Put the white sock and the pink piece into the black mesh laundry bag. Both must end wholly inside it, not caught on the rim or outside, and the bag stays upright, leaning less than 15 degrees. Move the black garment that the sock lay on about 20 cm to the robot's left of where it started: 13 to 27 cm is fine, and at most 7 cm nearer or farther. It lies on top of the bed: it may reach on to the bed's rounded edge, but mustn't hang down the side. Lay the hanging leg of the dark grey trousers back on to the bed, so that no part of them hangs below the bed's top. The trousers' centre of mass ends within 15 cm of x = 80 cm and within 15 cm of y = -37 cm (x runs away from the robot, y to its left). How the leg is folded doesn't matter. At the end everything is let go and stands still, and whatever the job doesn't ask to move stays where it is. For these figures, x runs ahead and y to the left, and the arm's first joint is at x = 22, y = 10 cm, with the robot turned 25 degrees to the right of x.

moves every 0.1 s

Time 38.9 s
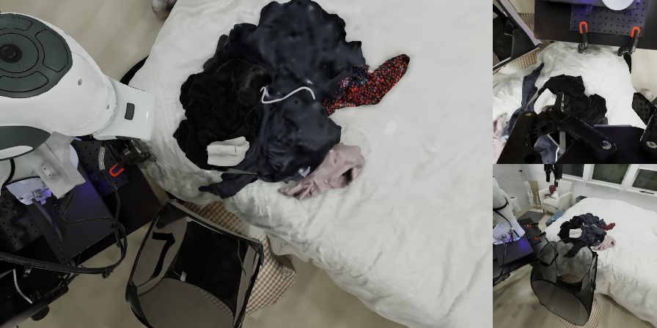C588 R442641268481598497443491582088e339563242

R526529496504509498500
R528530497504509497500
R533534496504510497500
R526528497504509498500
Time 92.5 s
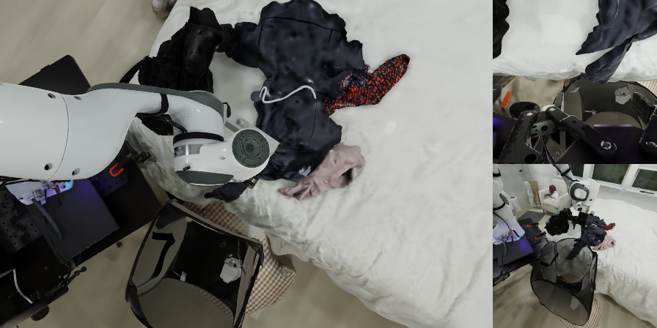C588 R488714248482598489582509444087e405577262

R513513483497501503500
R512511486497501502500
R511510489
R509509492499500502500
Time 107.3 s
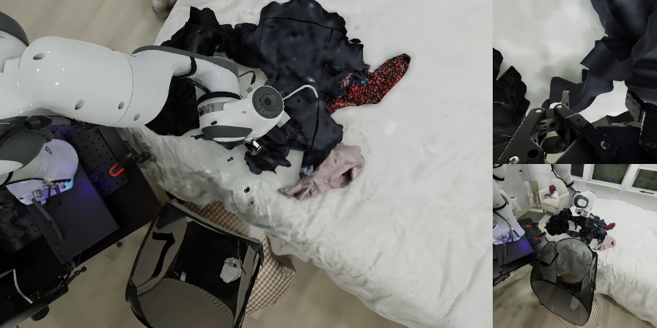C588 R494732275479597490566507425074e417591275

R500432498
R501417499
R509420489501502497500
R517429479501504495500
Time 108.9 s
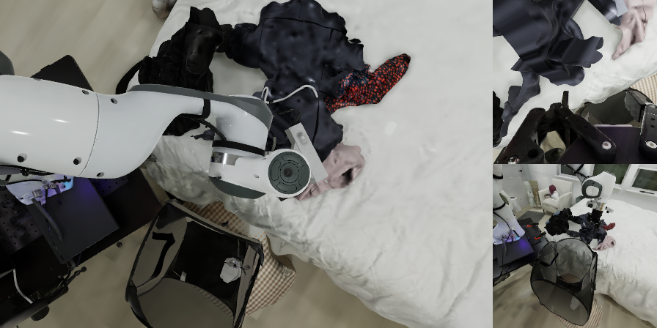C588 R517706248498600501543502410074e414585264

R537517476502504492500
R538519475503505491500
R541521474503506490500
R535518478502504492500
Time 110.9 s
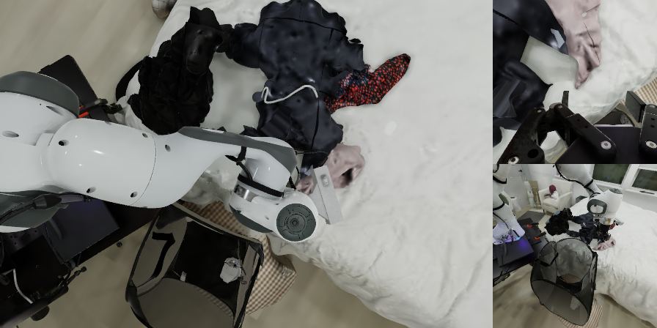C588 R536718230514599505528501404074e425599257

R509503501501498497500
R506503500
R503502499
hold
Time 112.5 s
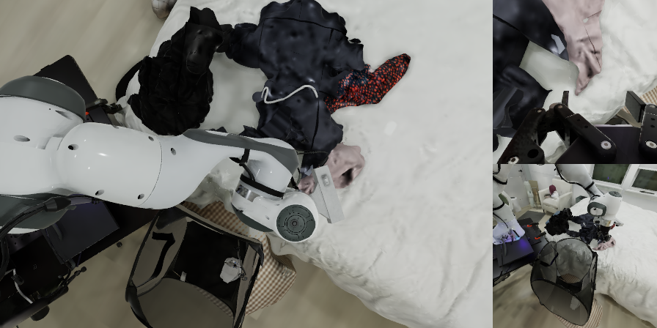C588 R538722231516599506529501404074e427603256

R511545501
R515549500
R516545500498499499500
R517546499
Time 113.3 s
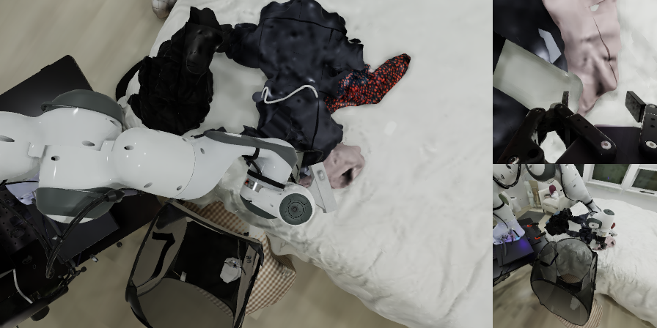C588 R541747232515599504530499405074e434621256

R514527498
R512521499
R511514499500500499460
R509508499500500499460
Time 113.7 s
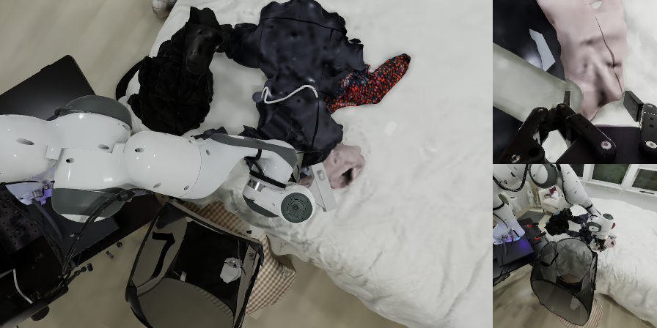C588 R543753232515599504530499405066e436627256

R508504499500500499460
R506502499501501499460
R504503499501501500460
R503503500501501500460
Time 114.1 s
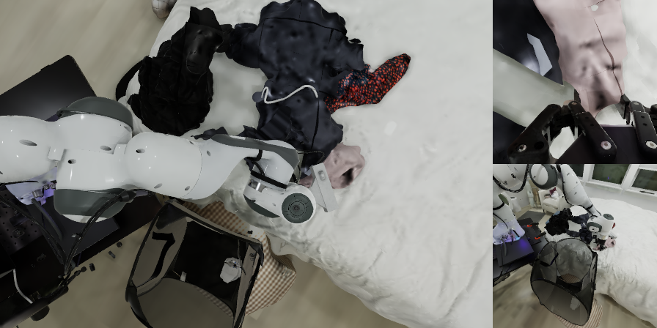C588 R544753232516599504530499405048e436628256

R503503500500500500460
R502503500500500500460
R500503501
R499504501
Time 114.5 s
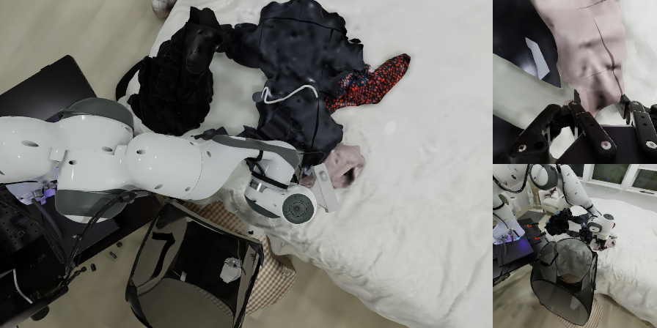C588 R545753232517598504530499405048e436628255

R499504501
R499503501
R499486501
R498469501
R498452500
R495436500
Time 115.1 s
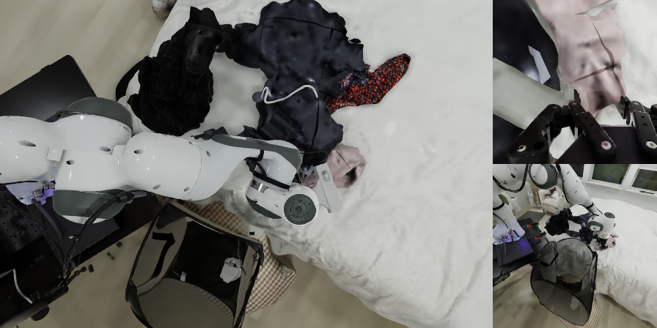C588 R547748232519598504530499405048e435626255

R490422499
R484415498500501503490
R479412498499501504490
R476413498499501504490
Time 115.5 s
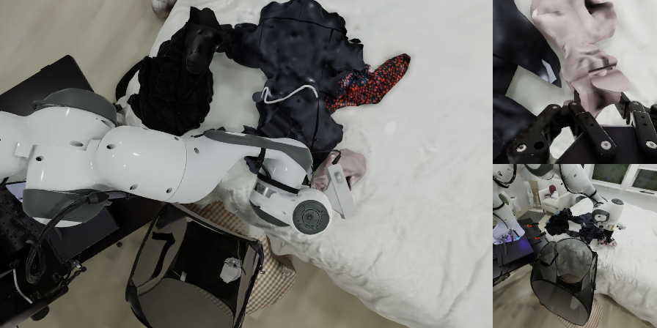C588 R550726232520598506531499405048e432614256

R474414497499501504490
R473416497498501504490
R472417497498501504490
R473417497498502504490
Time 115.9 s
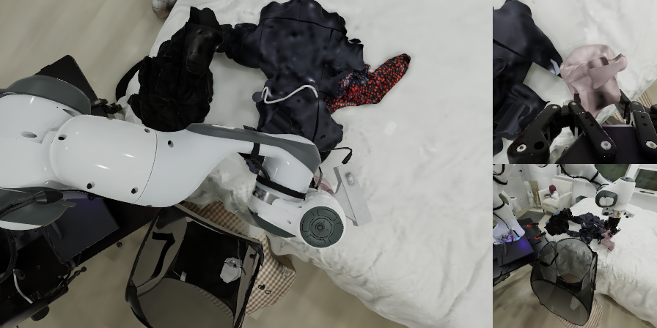C588 R549703231519598505532499405048e426602257

R474417497499502504490
R475418497499502504490
R476418496499502503490
R479418496499502503490
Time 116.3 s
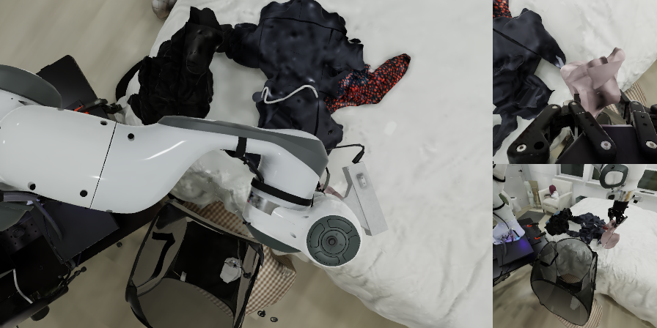C588 R546680231518598506532500405048e420592257

R481418496499502503490
R482418496498503503490
R483418495498503502490
R484419495498503502490
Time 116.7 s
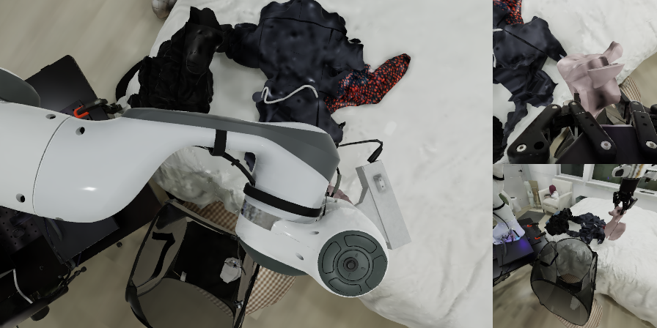C588 R544657230518598506532500405048e416587256

R486442496498503502490
R488465496498503502490
R489485495498503502490
R490495495498503503490
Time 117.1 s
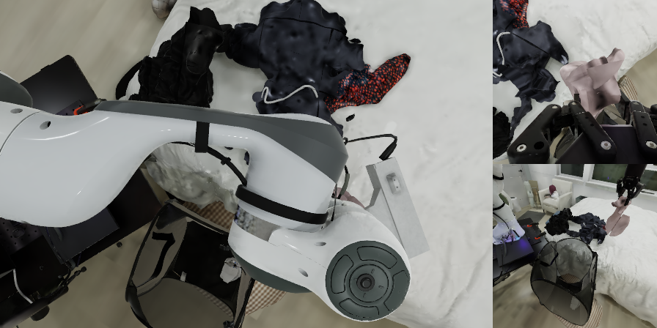C588 R543646231518598506532500405048e415586256

R490497494498503503490
R490496495498503502490
R493495496
R494495498
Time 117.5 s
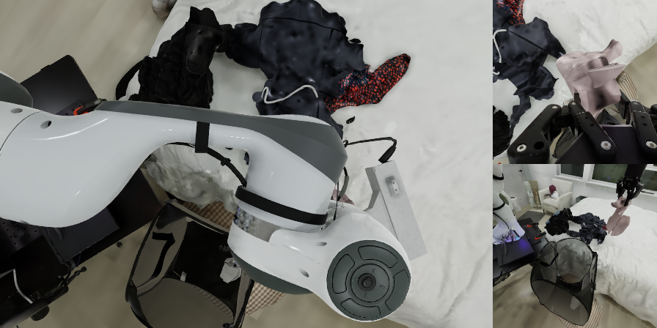C588 R542646229517599504530499405048e415586256

R495496501
R495496502
R496498502
R497500501
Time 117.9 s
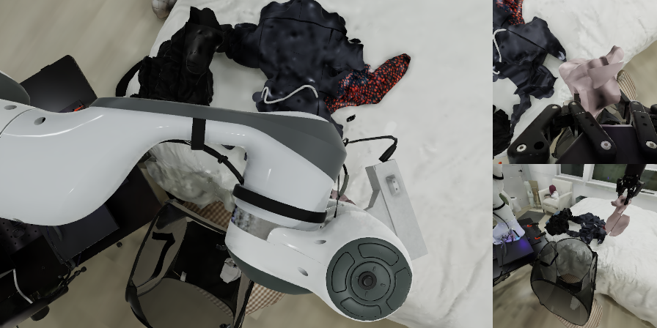C588 R541645229517599503529498404048e414585256

R498502500
R499502500
hold
hold
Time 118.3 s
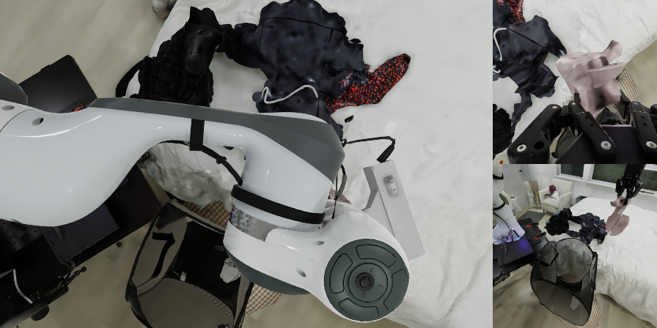C588 R541645229516599504529499404048e414584256

hold
hold
hold
hold
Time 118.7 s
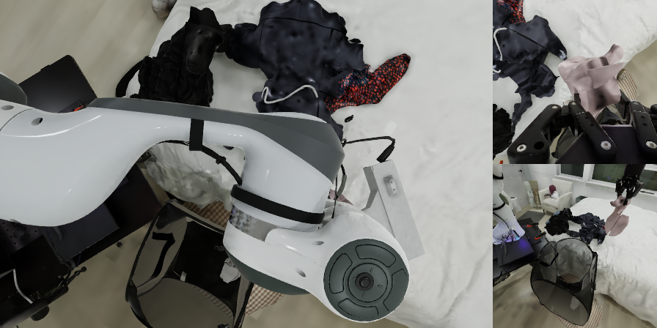C588 R541645229516599504529499404048e413584256

hold
hold
hold
hold
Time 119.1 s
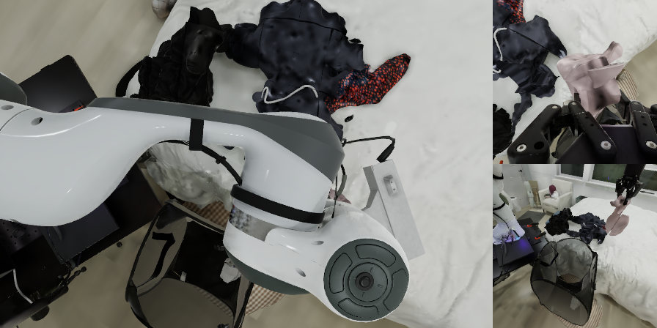C588 R541645229516599504529499404048e413584256

hold
hold
hold
hold
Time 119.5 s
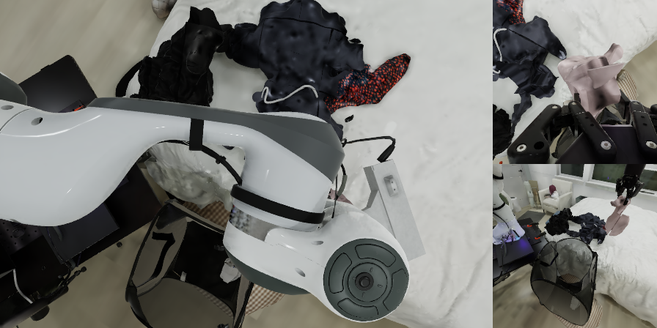C588 R541645229517599504529499404048e413584256

hold
hold
hold
hold
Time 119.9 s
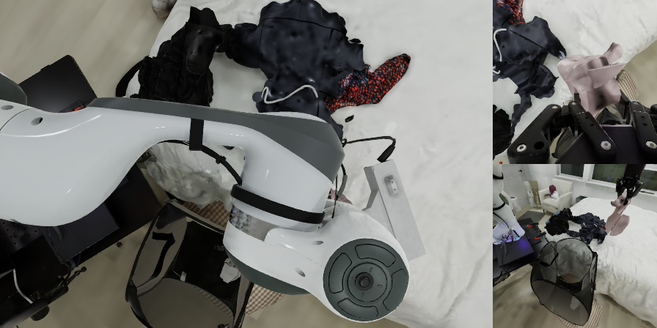C588 R541645229517599504529499404048e413584256

hold
hold
hold
hold
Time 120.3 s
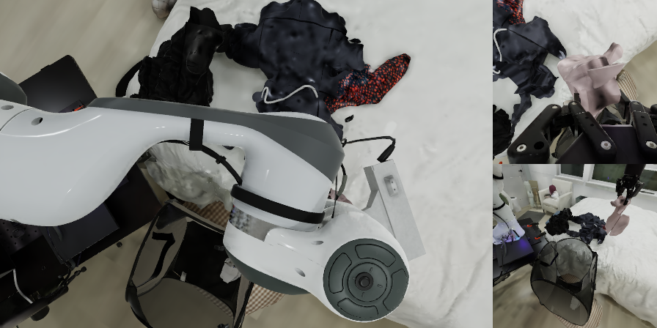C588 R541645229517599504529499404048e413584256

hold
hold
hold
hold
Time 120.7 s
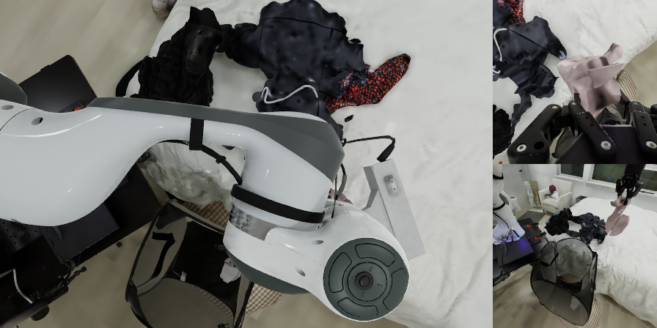C588 R541645229517599504530499404048e413584256

hold
hold
hold
hold
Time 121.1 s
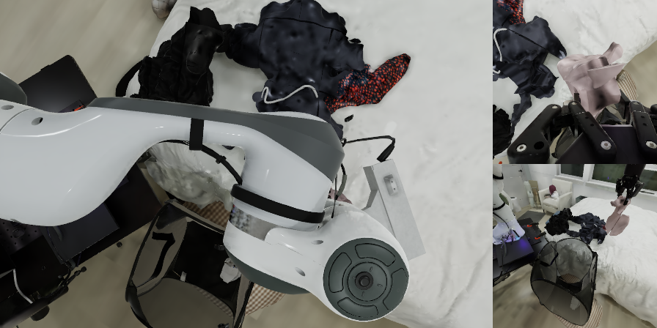C588 R541645229517599504530499404048e413584256

hold
hold
hold
hold
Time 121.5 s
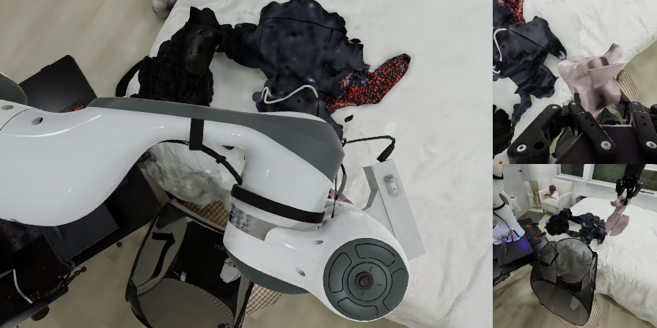C588 R541645229517599504530499404048e413584256

hold
hold
hold
hold
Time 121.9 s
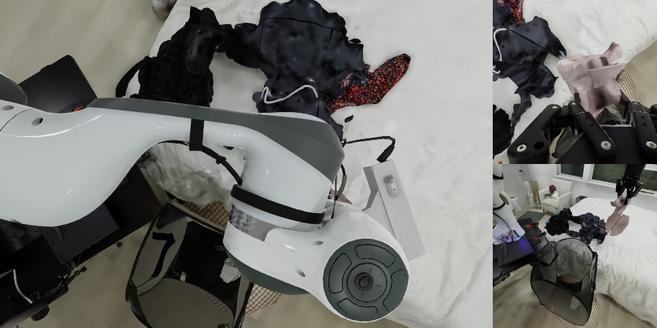C588 R541645229517599504530499404048e413584256

hold
hold
hold
hold
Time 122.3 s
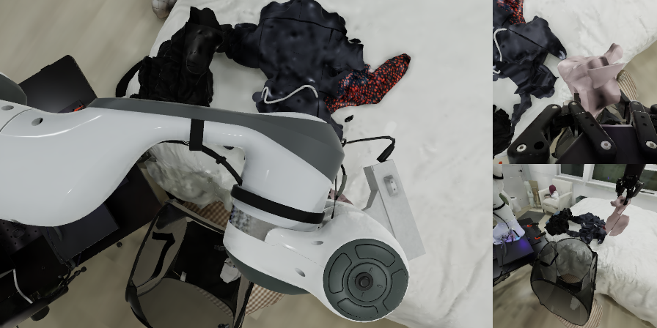C588 R541645229517599504530499404048e413584256

hold
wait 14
R485486488500494501490
R471473477499488502490
R461466470499486503490
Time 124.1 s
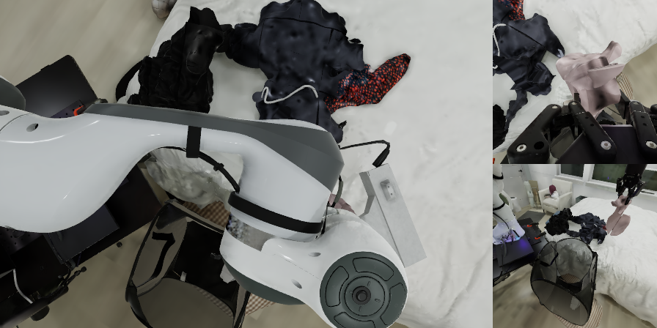C588 R540643226517598504536498407048e412583255

R452463470499486504490
R449466472498486505490
R457478483498490505490
R456486483498490505490
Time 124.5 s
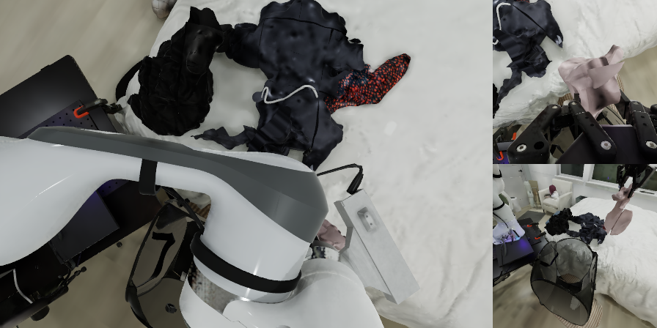C588 R531633217516599505547497412048e407578252

R454491481498489506490
R449492475497488506490
R456493480498491505490
R454494479498491505490
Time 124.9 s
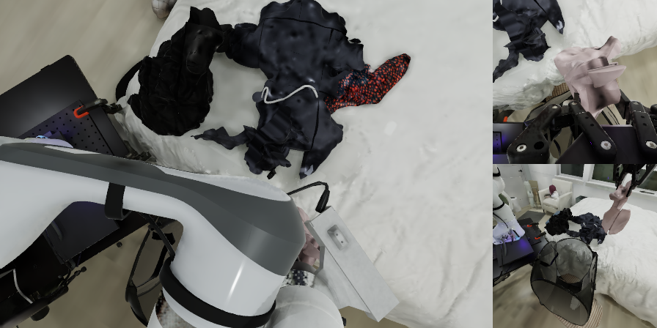C588 R522631210514599504556496417048e402575251

R451496479498489505490
R446498475498488506490
R454499481499491505490
R453499480499491505490
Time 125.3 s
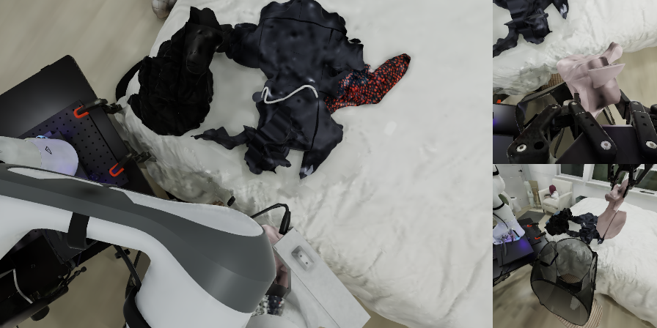C588 R513630203512599504565496424048e396571249

R451499479499490505490
R447500475498488505490
R455500482499491505490
R454499481499491504490
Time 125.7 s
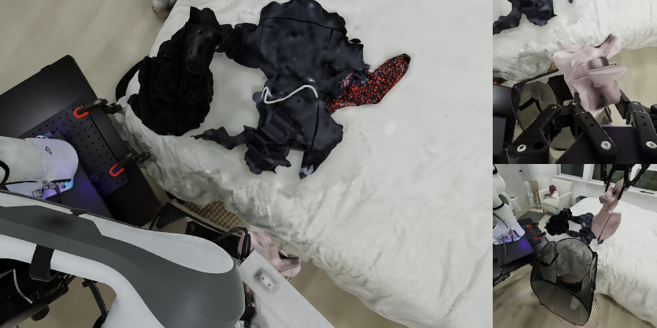C588 R504630196509599504572496431048e391569248

R453499480499490505490
R448499475498488505490
R456499481499491504490
R454499481499491504490
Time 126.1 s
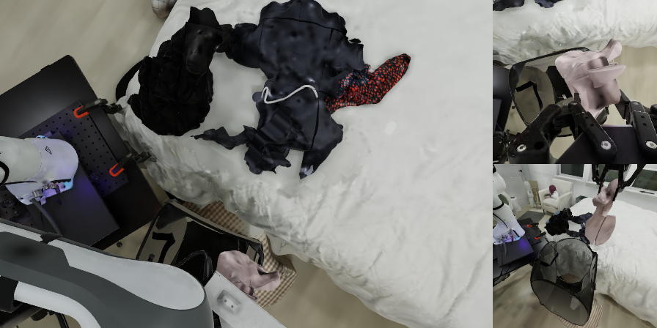C588 R494630189508600503579496438048e385567247

R453499480499490504490
R449500476498489505490
R457500482499491504490
R456502481499490504490
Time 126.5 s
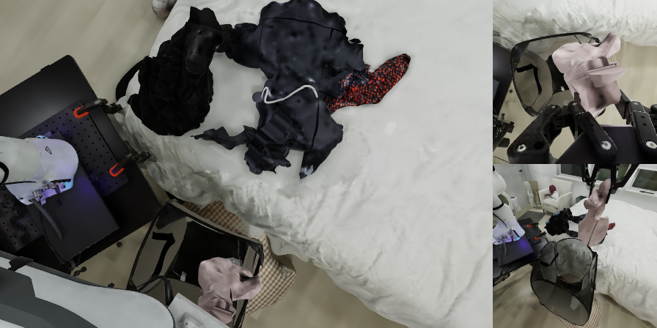C588 R485630182506600502584496447048e381565246

R454504480498489505490
R450506476498487505490
R459504482498490504490
R461511483499490504490
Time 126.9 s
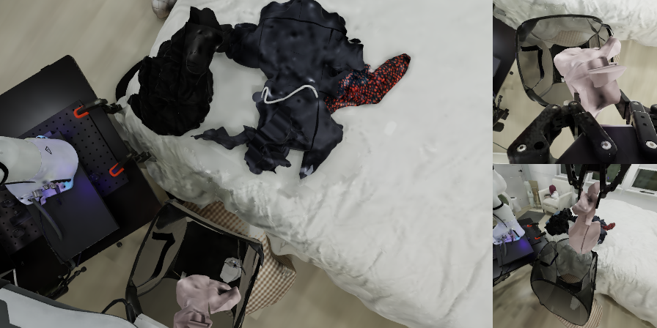C588 R475631175503600501590498456048e376564245

R462518482498490503490
R461526480498489503490
R465535482498492503490
R470541486498495502490
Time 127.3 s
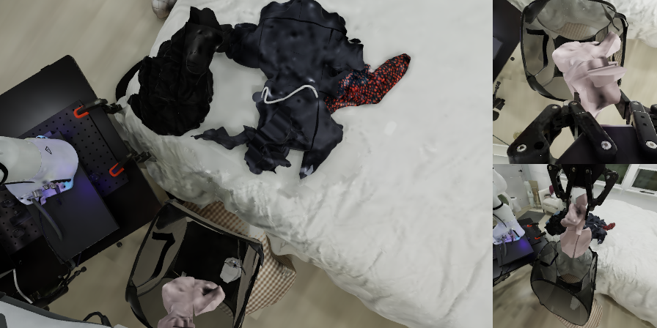C588 R467639169501600501593500465048e374563244

R474545490499497501490
R480534495
R484535497
R488537499
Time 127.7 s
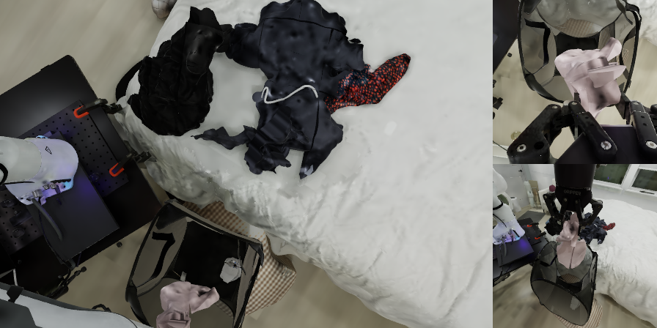C588 R464650167501600501594500466048e373563244

R490543500
R491534500
R492537499
R494540498
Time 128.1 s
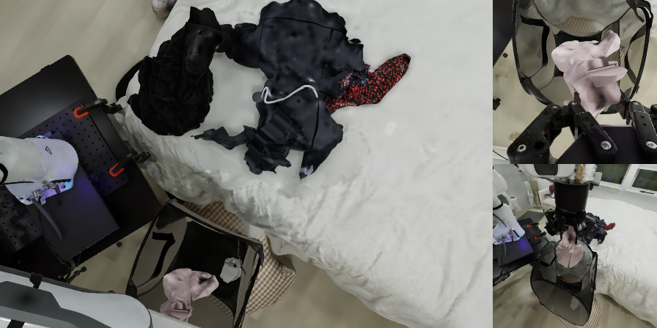C588 R463661168500600500594500467048e375564244

R494546498
R494537498
R494539498
R495540498
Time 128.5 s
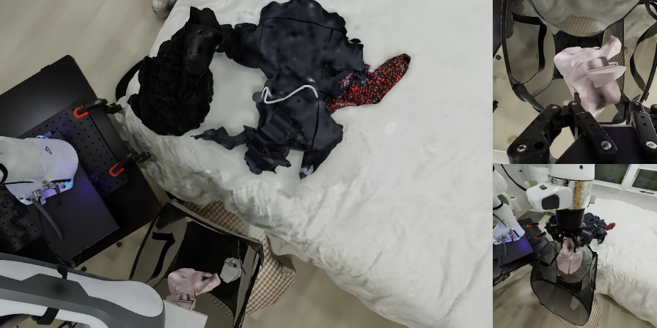C588 R463673168500600500594500467048e379565243

R495545498
R494536498
R494538498
R496539498
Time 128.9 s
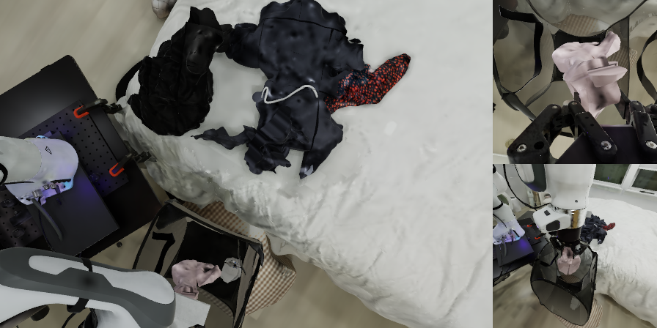C588 R462685167500600500594500466048e385567243

R496544498
R496535499
R496538499
R497540499
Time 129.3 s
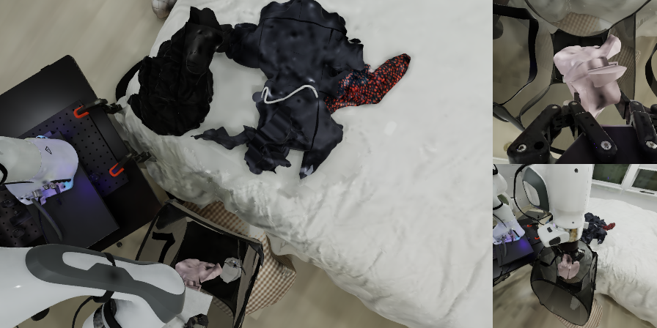C588 R462696167500600500594500466048e391570242

R497545500
R497536499
R496538499
R497539499
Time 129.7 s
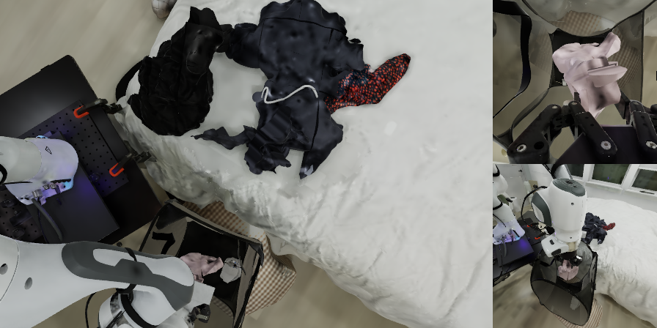C588 R462708167500600500594500466048e398574240

R498544499
R497535499
R497537499
R498539499
